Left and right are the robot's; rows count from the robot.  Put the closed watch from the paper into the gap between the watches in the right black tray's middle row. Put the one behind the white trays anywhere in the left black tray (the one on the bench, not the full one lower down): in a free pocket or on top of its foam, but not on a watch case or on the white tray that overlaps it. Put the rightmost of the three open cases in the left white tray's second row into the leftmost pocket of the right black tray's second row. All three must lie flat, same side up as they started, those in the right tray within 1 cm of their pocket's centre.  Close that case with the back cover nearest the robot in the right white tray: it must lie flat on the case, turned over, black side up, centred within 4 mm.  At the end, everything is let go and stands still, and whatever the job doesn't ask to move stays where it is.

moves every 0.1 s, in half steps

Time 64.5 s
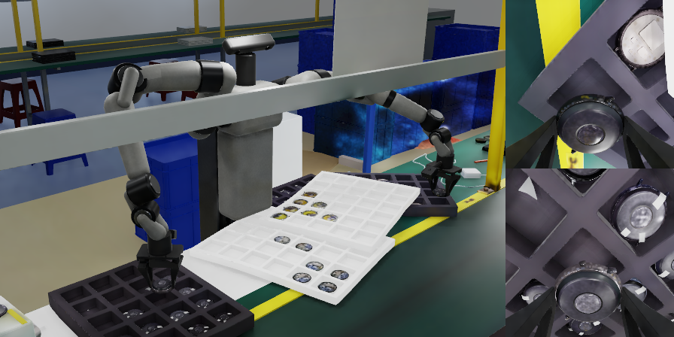C520 R447694558500600500600500494053e425578605 L665696711499600501433498574052e590605730

R496502504 L501496499
R496502504 L501496501
R496502504
R497500503
hold
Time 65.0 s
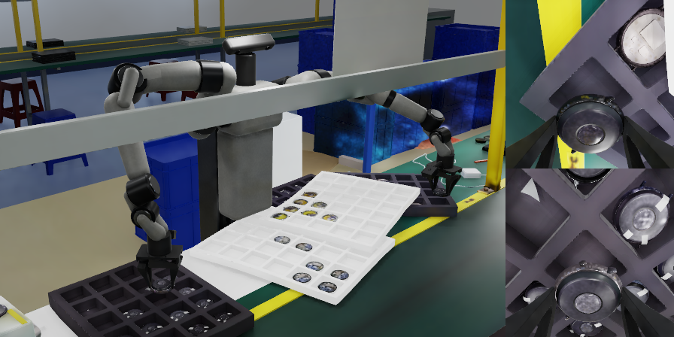C520 R447695558499600500600501494053e425578605 L665696711499600501433499574052e590605730

hold
R499510501 L496506499
R497520503500498500500 L493514496499504499500
R497522503 L491520497
R499518504 L489524500500504503500
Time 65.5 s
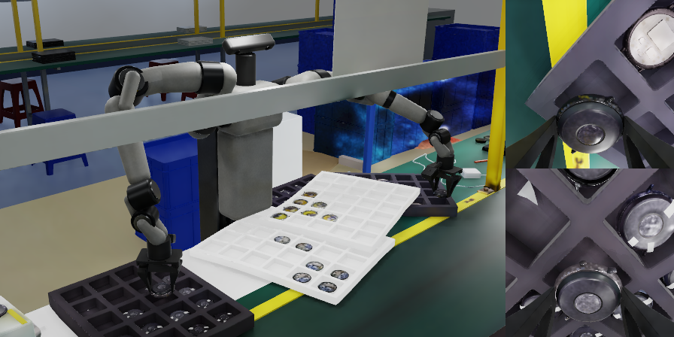C520 R447698559500600500600500495053e426580603 L665697710501600500435501576052e590606730

R500516500 L487526502
R500516500 L493526499
R499516501 L499520499
R499512501 L501516499
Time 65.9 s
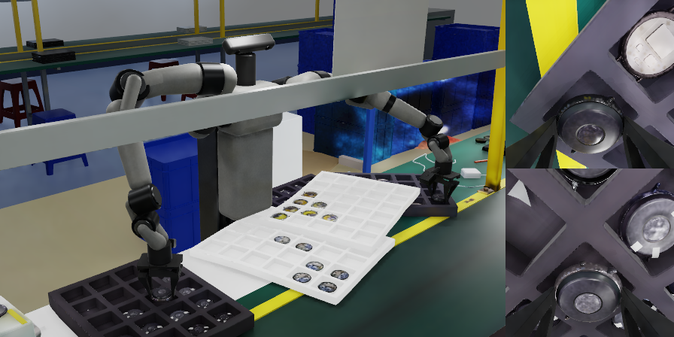C520 R447701559500600500600500495053e427581601 L664701710500600500435500576052e590608730

R497510500 L499514499
R497506500 L499508499
R499506499 L499508499
R500506500 L500510500
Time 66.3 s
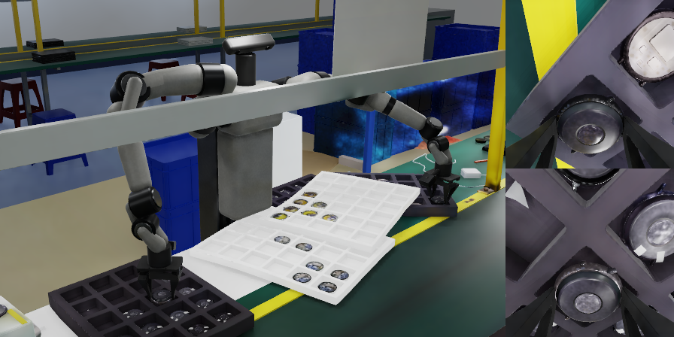C520 R447703559500600500600500495053e427582600 L664703710500600500435500576052e590610729

R500508500 L499512499
R500506500 L497512497
L499506499
hold
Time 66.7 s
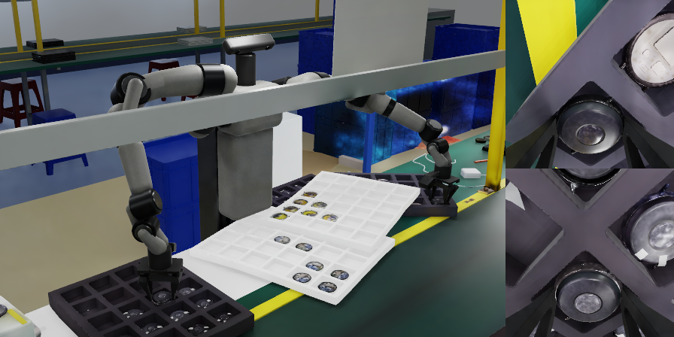C520 R447704559500600500600500495053e428583600 L664705710500600500435500576052e590611729

hold
hold
R499498499500500500514 L500500500500500500514
R500500500500500500505 L500500500500500500505
hold
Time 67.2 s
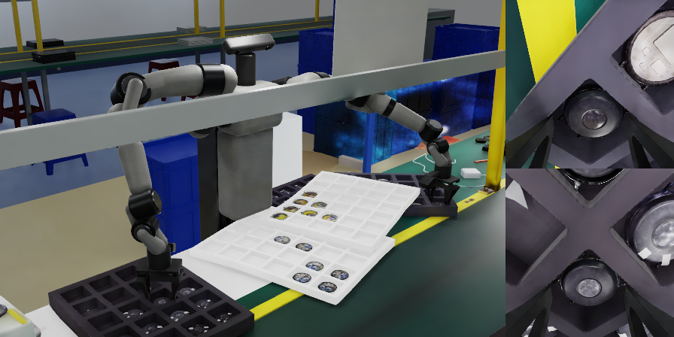C520 R446704558499600500600501495059e428583600 L664705710500600500435500576059e590611729

hold
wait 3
R503486500 L503488500
R504474498 L506476500
R503456497 L504456501
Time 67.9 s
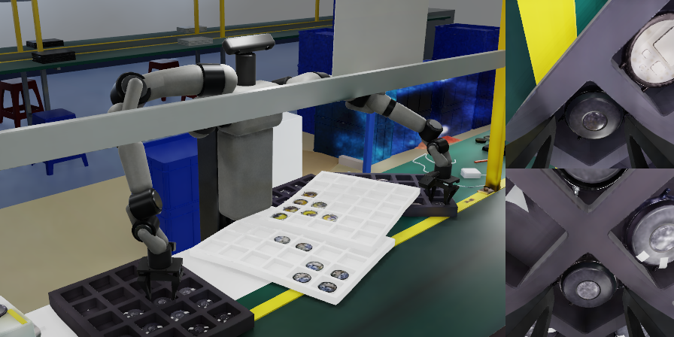C520 R447703560499600502600501496057e427582601 L664704710499600500436500577057e590610729

R500440497 L503440500
R500432506 L495430506
R500432514 L479434511
R501442540 L455446513
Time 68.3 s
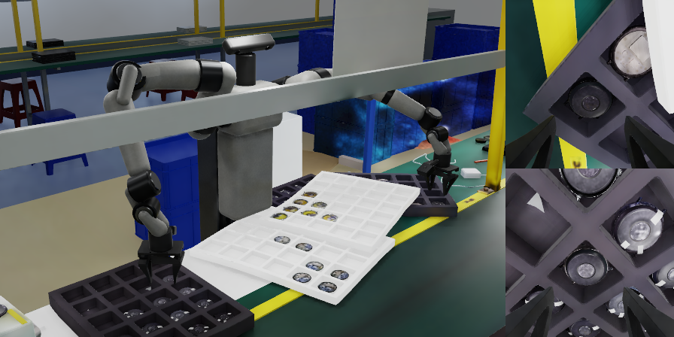C520 R448692562500600501600500496057e424576608 L660693709499600499436500577057e588600732

R496452557 L444452510
R493468554 L454462512
R494474530 L472470512
R496482510 L489482509
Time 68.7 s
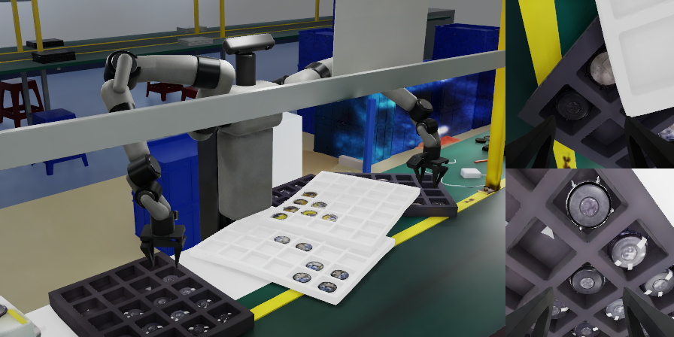C520 R448687571500600502600500496057e420572616 L652687710499600500437500577057e584589736

R496490504 L493492507
R494494497 L499498507
R496494499 L497498506
R496494499 L500498506
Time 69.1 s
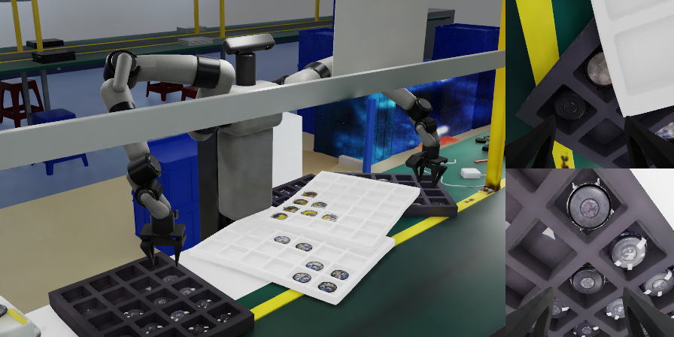C520 R447686571500600501600500495057e419572617 L651687710499600500436500577057e583588736

R497494500 L500496503
hold
hold
hold
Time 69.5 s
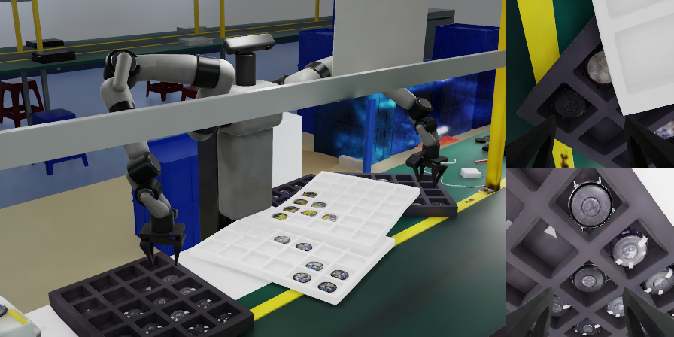C520 R447686571499600501600501495057e419571618 L652687710500600500436500577057e583587736

hold
hold
hold
hold
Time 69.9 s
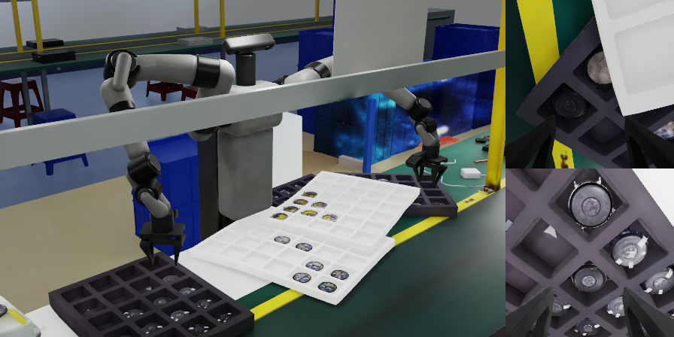C520 R447686571499600501600501495057e419571618 L652687710500600500436500577057e583587736

hold
hold
hold
hold
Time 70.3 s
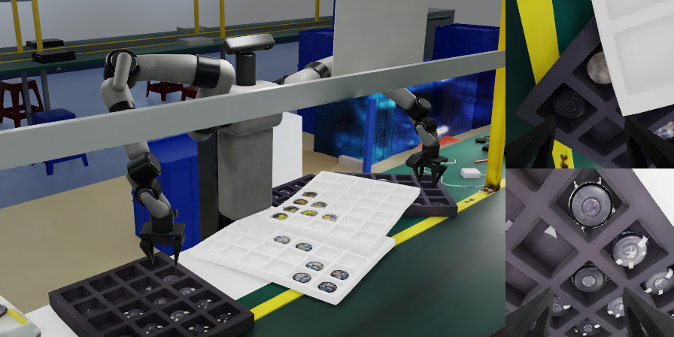C520 R447686571499600501600501495057e419571618 L652687710500600500436500577057e583587736

hold
hold
hold
hold
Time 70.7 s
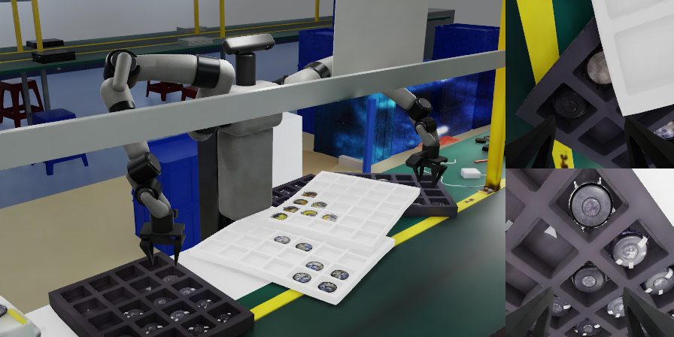C520 R447686571499600501600501495057e419571618 L652687710500600500436500577057e583587736

done
